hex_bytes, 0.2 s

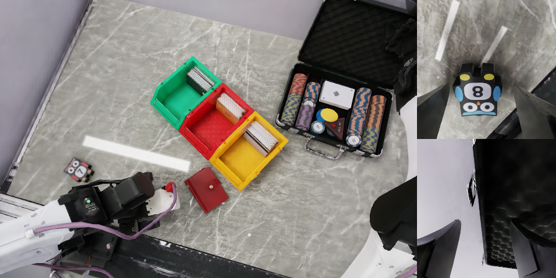R 461 537 456, 34 25 91, -8 97 -23, 67. L -185 748 25, 31 95 6, 21 -1 -98, 85. Camera 766, 0 96 27, 100 0 0

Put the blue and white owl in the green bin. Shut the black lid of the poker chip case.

8027F67FE7F3804802AED7E981080B7F87F481776A
